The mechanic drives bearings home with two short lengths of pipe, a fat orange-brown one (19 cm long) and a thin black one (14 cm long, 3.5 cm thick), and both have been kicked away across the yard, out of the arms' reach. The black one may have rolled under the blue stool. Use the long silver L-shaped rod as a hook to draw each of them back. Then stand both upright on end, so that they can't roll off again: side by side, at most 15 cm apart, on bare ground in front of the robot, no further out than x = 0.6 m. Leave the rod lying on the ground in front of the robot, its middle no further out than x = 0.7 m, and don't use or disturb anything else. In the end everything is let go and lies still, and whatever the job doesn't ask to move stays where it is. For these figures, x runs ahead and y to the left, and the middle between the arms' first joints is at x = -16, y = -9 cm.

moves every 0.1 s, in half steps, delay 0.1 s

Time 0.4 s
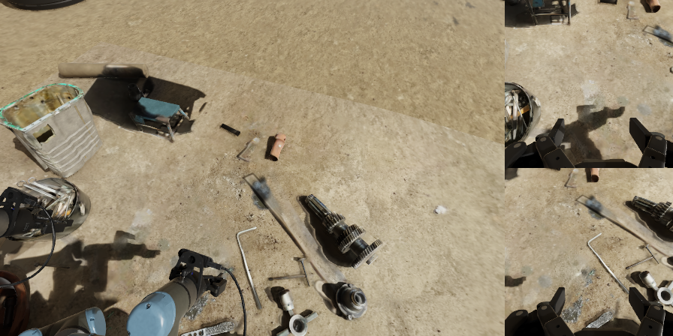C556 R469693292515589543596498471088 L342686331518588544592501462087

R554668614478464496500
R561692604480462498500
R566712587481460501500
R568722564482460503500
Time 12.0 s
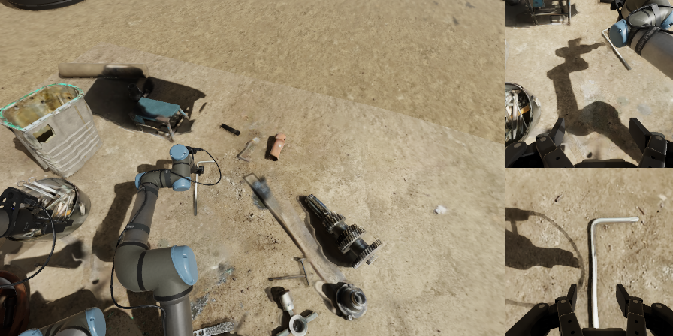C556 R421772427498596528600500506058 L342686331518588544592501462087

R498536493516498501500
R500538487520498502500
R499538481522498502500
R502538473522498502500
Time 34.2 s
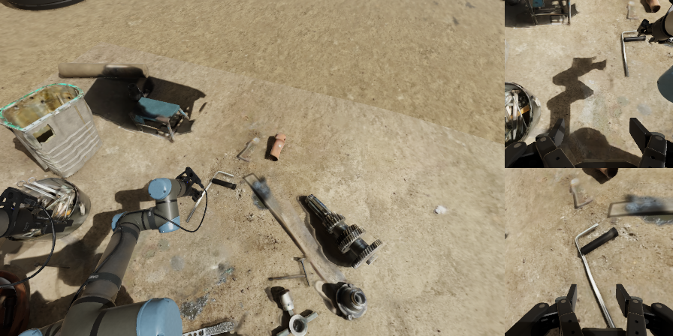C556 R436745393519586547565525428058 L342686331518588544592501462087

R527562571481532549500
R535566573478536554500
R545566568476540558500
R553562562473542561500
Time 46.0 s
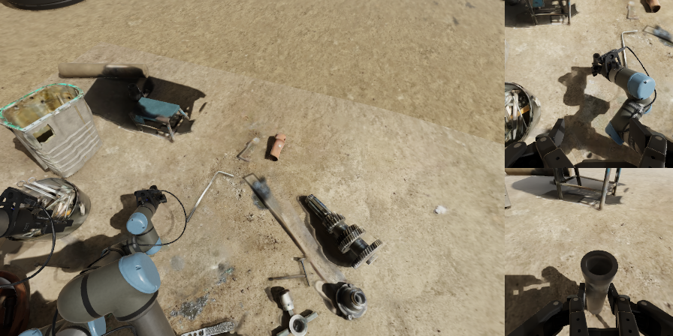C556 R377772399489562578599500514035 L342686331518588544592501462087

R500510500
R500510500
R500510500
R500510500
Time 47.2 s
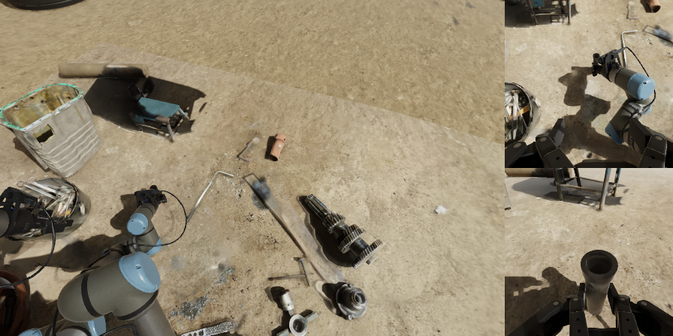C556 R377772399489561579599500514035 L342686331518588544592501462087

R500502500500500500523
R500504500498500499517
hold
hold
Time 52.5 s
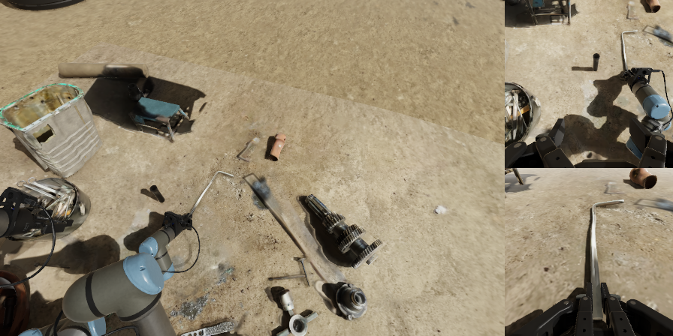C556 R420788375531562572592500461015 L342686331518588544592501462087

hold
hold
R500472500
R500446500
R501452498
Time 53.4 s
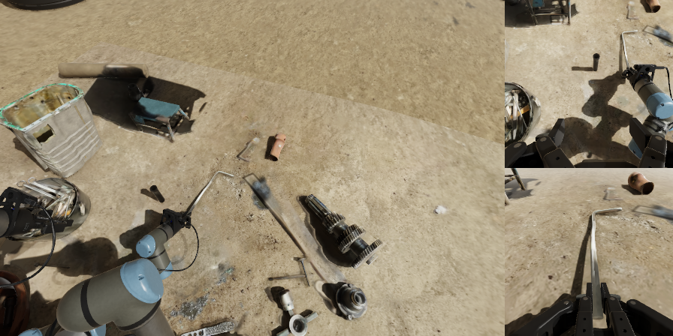C556 R420781375531562572592500461015 L342686331518588544592501462087

R501504504
R502506521
R507508548
R511510574498498501490
R519514597
R526516616
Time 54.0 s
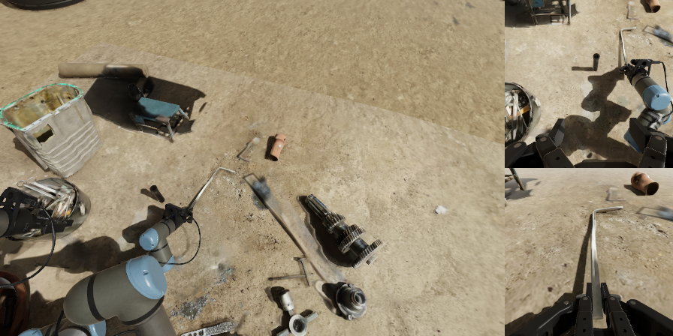C556 R421783384530562572592500461015 L342686331518588544592501462087

R538516630498498501490
R552514639
R568512643
R580510645498498499490
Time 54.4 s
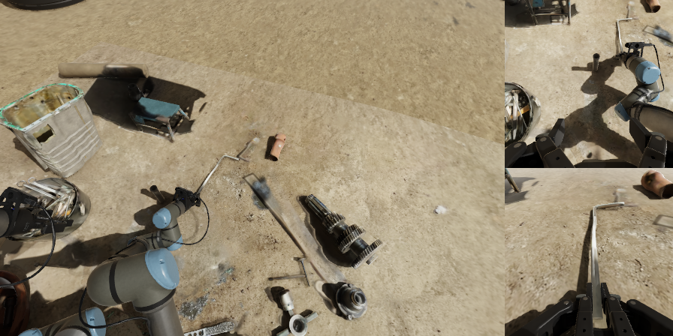C556 R428785408529563572593501462015 L342686331518588544592501462087

R595508643498496499490
R608504635
R618502623500496500490
R624498608
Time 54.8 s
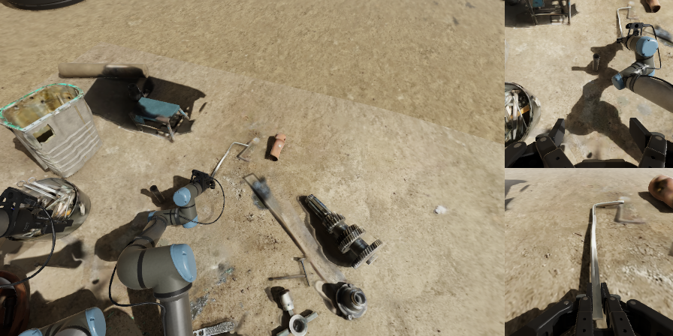C556 R445785433528564572593500464015 L342686331518588544592501462087

R628496595502496501490
R629494578
R623492562502496499490
R613492548
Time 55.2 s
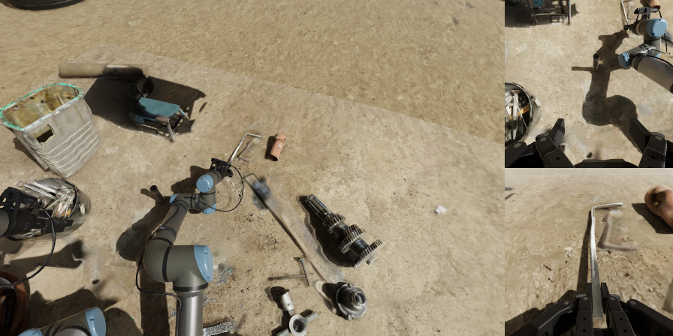C556 R468784450526563573594501466015 L342686331518588544592501462087

R600492534501496498490
R584494525
R564496515
R539498508502500499490
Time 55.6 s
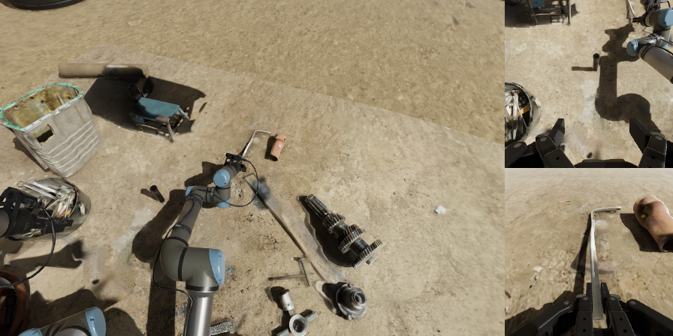C556 R485782456525562574595500468015 L342686331518588544592501462087

R518500501
R504502499
R502504501
R502504501
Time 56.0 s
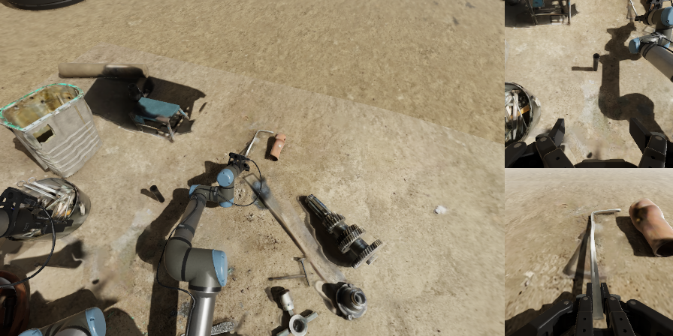C556 R489782457526561575595500468015 L342686331518588544592501462087

hold
hold
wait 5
R510500495
R521502492
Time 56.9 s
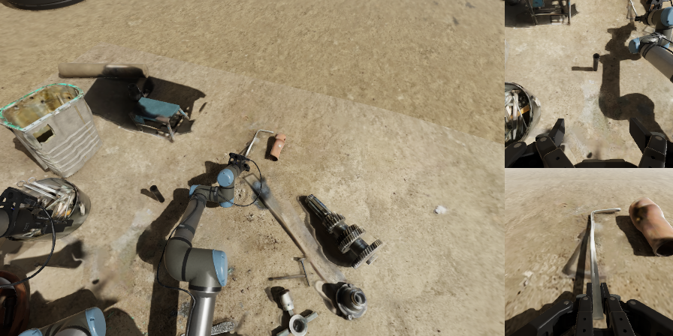C556 R489782457526561575595500468015 L342686331518588544592501462087

R531502488
R523494494
R521496494
R523496492
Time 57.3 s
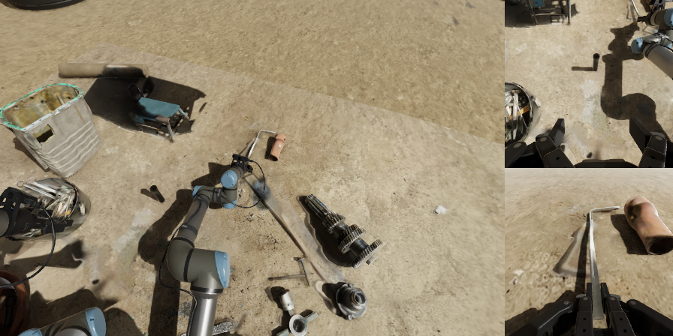C556 R493783455526562574595500468015 L342686331518588544592501462087

R533498489500502500490
R523496492
R523496492
R526496491
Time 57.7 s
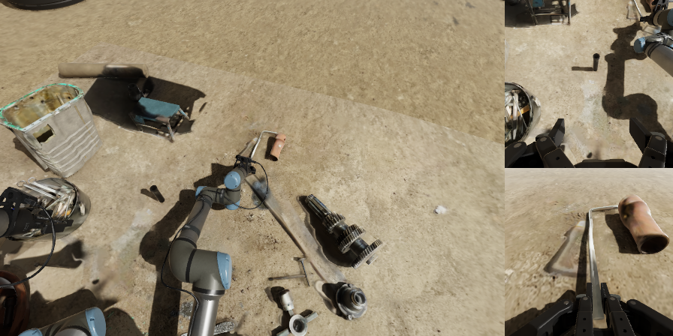C556 R497784453526562574594500467015 L342686331518588544592501462087

R533496489
R523496492
R521494494
R525496493502502501490
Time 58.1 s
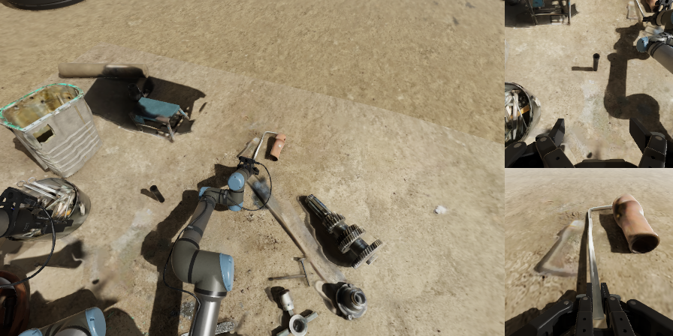C556 R502784452526562574594500467015 L342686331518588544592501462087

R533498489
R523498492
R521500492
R523500492
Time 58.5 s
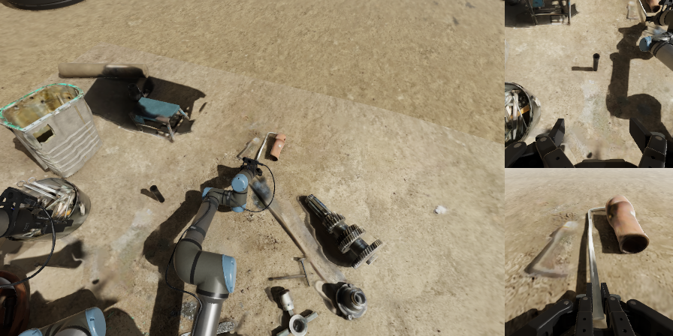C556 R507784450527562574594500466015 L342686331518588544592501462087

R533502489500502500490
R523502492
R517502486
R515502479
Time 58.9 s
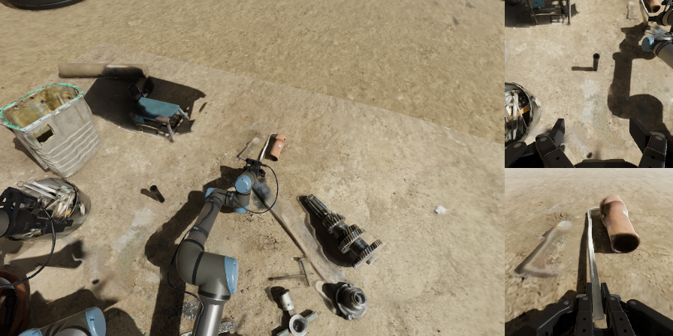C556 R511784449527562574594500465015 L342686331518588544592501462087

R516500474
R508492473
R495492474
R488492469
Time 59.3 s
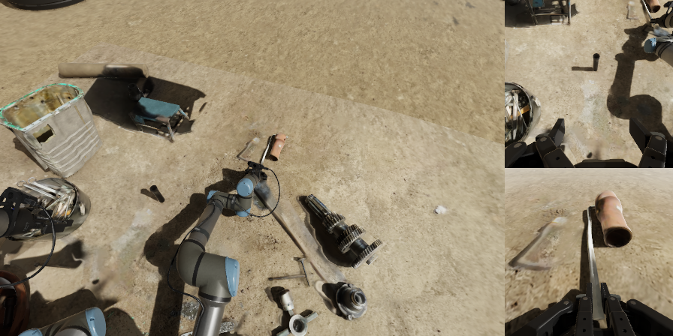C556 R513786444527562574594500465015 L342686331518588544592501462087

R487492473
R487490473500502500490
R487490473
R486490471
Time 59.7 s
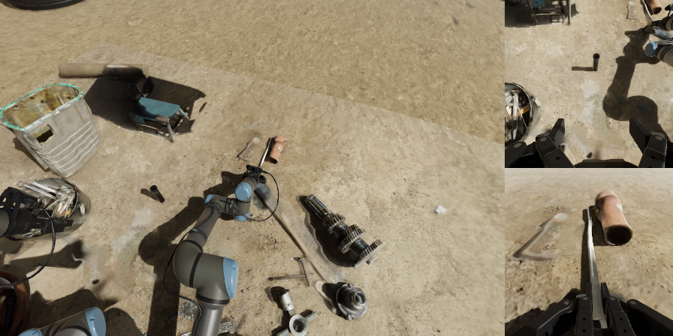C556 R511786439528562573594500465015 L342686331518588544592501462087

R486492471
R486492471
R486492471
R486492471
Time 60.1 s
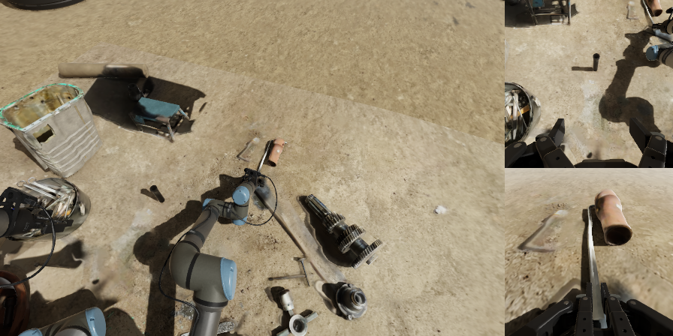C556 R509786433528562573593500464015 L342686331518588544592501462087

R485492473
R485492473502502499490
R486492471
R486492471
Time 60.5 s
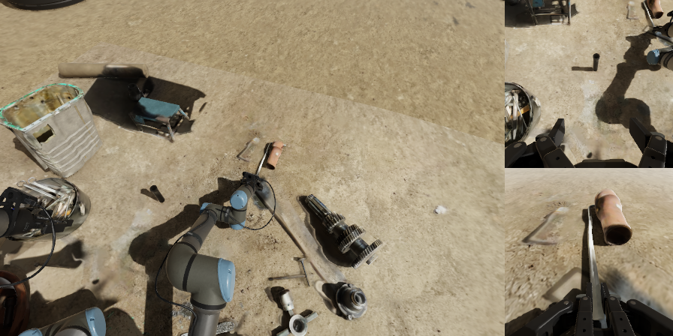C556 R507786428528562573593500464015 L342686331518588544592501462087

R486490471
R491490483
R489490480
R490492478500502500490
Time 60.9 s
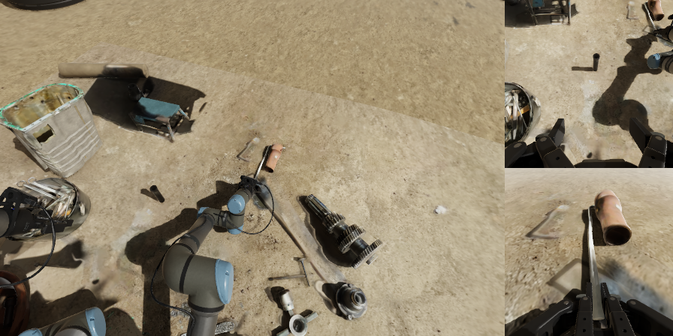C556 R505786423529562573593500464015 L342686331518588544592501462087

R486492471
R486492471
R485492473
R485492473
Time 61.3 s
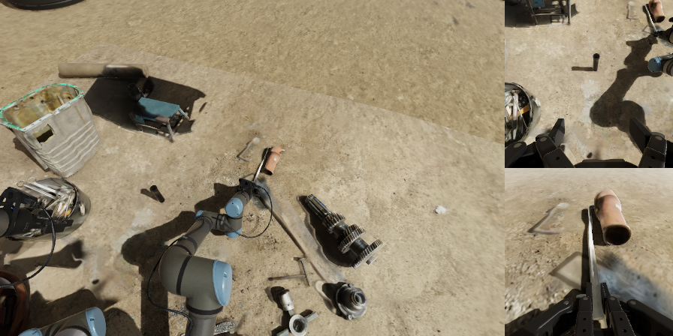C556 R503786418529562573593500463015 L342686331518588544592501462087

R485492473
R486492471
R486492471
R486492471502502501490
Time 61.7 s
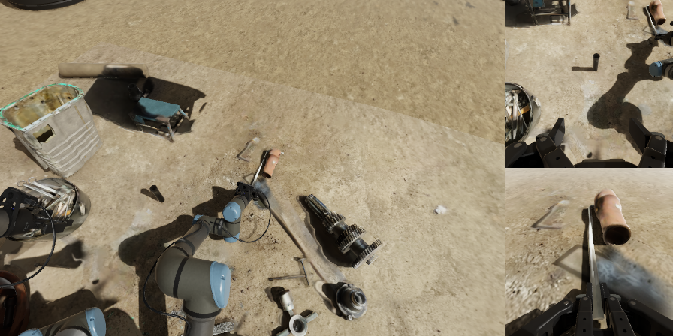C556 R501786413529562573593500463015 L342686331518588544592501462087

R486492471
R486492471
R486492471
R484494470
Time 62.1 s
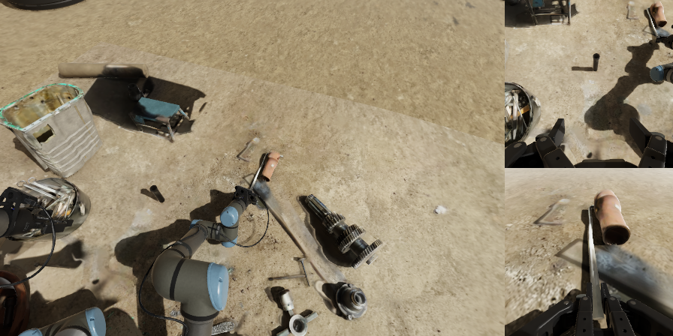C556 R499786407530562573592500462015 L342686331518588544592501462087

R484494470
R484494470
R486492471500502500490
R485492473
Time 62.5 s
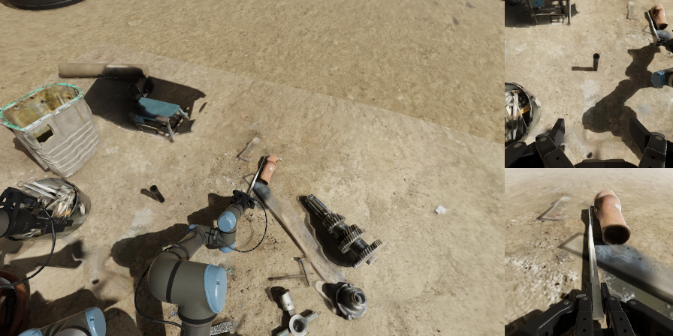C556 R496786401530562573592500462015 L342686331518588544592501462087

R485492473
R484494470
R484494470
R487494475
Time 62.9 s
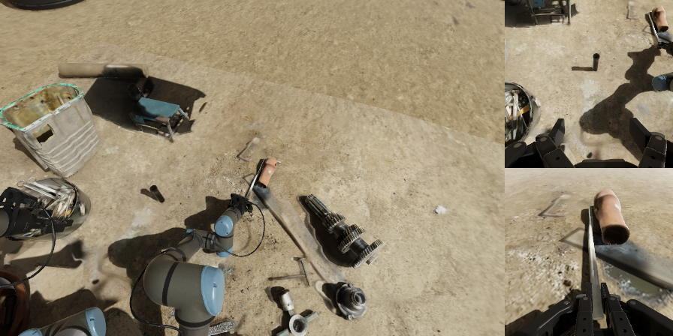C556 R494786396531562572592500461015 L342686331518588544592501462087

R487494475
R487494473502502501490
R484494470
R486492471
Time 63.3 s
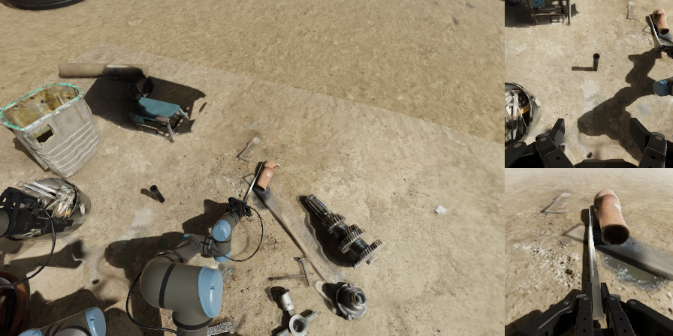C556 R492786391531562572592500461015 L342686331518588544592501462087

R484492470
R488494478
R488494478
R488494478
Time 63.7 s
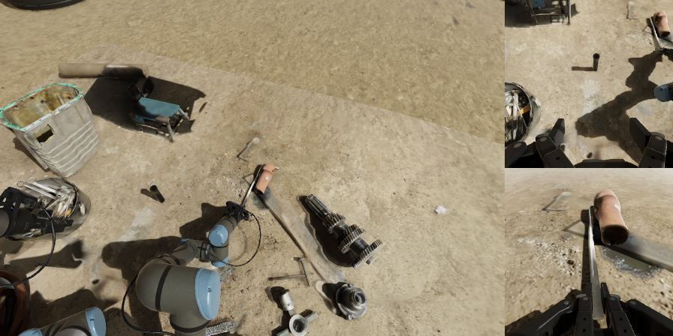C556 R489786386531562572592500460015 L342686331518588544592501462087

R484494470500502500490
R484494470
R484494470
R489494480
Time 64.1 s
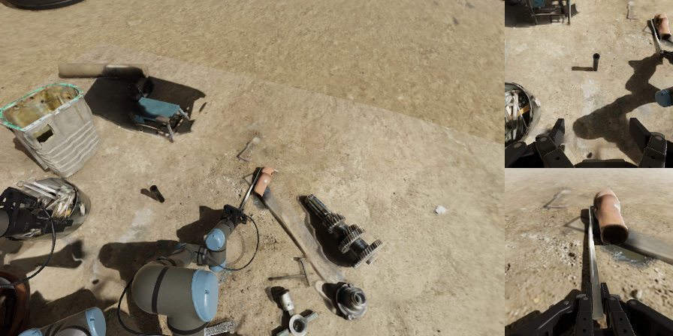C556 R487786381532562571591500459015 L342686331518588544592501462087

R489494480
R488494478
R484494470
R483494472502502499490
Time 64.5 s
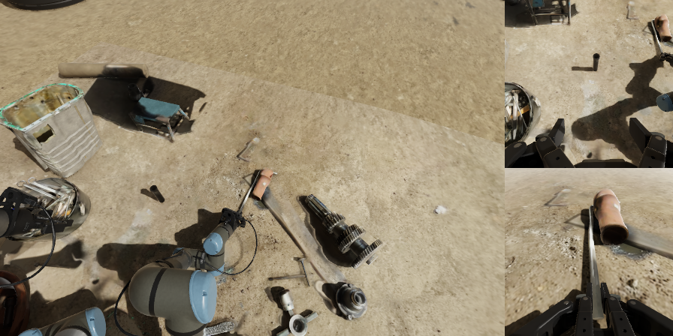C556 R485786377532562571591500459015 L342686331518588544592501462087

R484494470
R485496473
R485494473
R485496473
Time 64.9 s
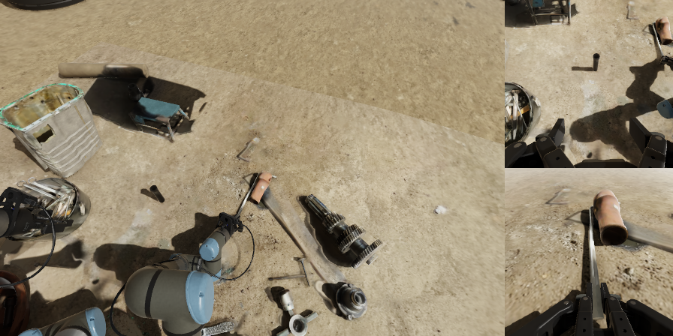C556 R483786372533562572591500459015 L342686331518588544592501462087

R484494470
R484494470
R485494473
R485496473500502500490
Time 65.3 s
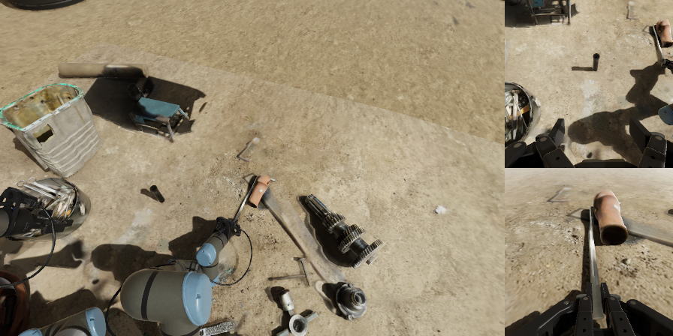C556 R480786366533562572591500459015 L342686331518588544592501462087

R486496471
R484496470
R484494470
R484494470
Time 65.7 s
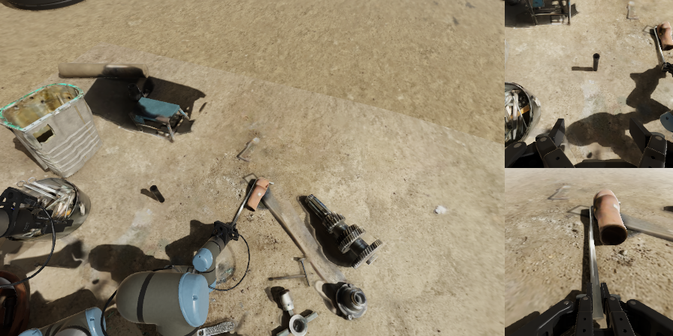C556 R478786361533562571591500458015 L342686331518588544592501462087

R484494470
R489496480
R489496482
R488496478502502501490
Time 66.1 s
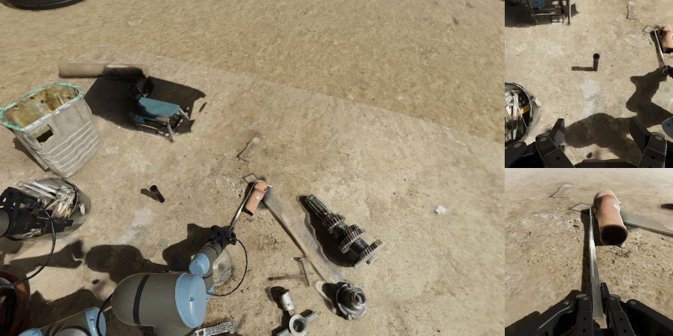C556 R476786357533562571591500458015 L342686331518588544592501462087

R484496470
R484496470
R485494473
R483494472
